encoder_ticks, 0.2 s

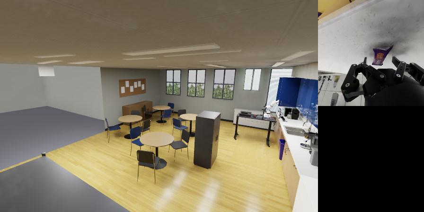R joints -40 37 34 -145 -152 136 148, 464 -12 14, 61 -20 -76, 30 95 -1, 87. Camera -350 -6208 1535, -54 82 -21, 83 55 0
1590,2472,2437,396,322,3596,3728,87

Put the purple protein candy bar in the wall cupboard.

1589,2474,2437,398,326,3600,3729,47
